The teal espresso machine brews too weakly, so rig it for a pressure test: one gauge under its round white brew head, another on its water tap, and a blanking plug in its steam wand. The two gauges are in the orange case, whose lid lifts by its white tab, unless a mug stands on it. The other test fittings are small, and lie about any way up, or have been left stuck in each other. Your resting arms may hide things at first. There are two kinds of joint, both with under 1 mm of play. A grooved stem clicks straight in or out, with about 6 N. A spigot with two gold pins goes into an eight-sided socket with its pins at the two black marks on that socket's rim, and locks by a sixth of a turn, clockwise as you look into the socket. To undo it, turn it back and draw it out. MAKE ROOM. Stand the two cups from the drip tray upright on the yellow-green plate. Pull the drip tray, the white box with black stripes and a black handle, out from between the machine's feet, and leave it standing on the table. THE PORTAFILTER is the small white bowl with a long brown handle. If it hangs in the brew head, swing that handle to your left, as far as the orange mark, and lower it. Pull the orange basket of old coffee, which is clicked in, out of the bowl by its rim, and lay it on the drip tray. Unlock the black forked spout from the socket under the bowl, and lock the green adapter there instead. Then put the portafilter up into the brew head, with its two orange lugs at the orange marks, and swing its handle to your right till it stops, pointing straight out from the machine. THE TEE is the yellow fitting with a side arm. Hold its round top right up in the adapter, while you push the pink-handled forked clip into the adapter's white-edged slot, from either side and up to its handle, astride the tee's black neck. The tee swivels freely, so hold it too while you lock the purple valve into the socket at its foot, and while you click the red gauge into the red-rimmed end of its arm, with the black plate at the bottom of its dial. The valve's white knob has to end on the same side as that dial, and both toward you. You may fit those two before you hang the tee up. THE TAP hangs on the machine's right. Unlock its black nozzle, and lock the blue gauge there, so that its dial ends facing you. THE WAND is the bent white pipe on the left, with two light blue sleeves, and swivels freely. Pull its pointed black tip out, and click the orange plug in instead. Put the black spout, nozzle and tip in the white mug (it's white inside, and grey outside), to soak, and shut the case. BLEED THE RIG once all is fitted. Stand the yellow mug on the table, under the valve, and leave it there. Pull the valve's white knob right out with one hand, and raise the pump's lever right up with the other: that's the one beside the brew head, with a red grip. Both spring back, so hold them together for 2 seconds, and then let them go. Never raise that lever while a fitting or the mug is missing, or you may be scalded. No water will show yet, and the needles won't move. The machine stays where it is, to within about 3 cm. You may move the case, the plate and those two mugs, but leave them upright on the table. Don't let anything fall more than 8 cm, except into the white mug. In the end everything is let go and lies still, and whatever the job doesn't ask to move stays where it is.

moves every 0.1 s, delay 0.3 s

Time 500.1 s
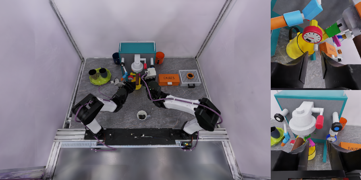C560 R513675383485500599599499515046 L490704384528511595566425489032

hold
hold
hold
R499499500500499501462 L507502504500498498500
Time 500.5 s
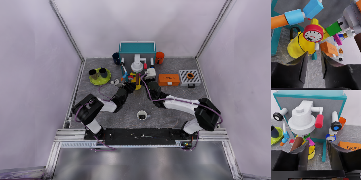C560 R513675383486501599599498514046 L490704383528511595567426489032

R499499500500499501462 L513505509501496497500
R500499505500500501473 L516506514501496497500
R501499511 L515506519501497497500
R501499511 L508498517502497497500
R500499514 L507495516502498496500
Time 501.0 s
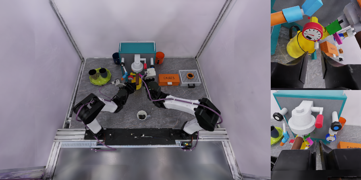C560 R513675383486501599599498514007 L492706383528511595567427489032

R499503516 L506496515501498496500
R498505517 L506499515501498497500
R497506514 L505501512
R496506513 L504501511
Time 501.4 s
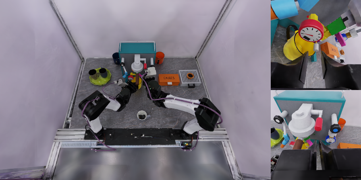C560 R513673384486499599599499514006 L495707386527511596567427490032

R496505513 L504500511
R496505515 L505499513
R497505514 L504500513
R497505511 L502500511
